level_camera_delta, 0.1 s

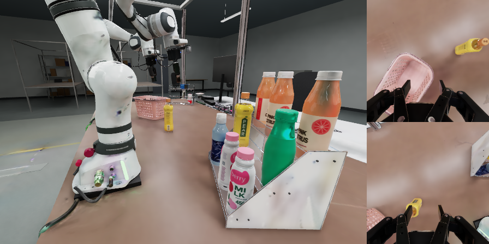R -29 42 961, 16 99 2, 8 1 -100, 62. L -219 57 1255, 14 99 0, -2 0 -100, 68. Camera 377, 0 29 96, 100 0 0

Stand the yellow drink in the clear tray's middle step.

R457530531499504499501 L484496523500500499499
